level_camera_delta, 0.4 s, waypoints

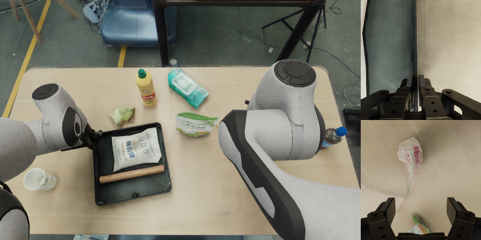R 198 667 224, 2 100 -1, -50 0 -87, 60. L -353 851 246, 4 98 -17, -98 0 -19, 6. Camera 893, -2 93 38, 100 2 0

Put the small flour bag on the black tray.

R551529502501501502501 L500500500500500500494
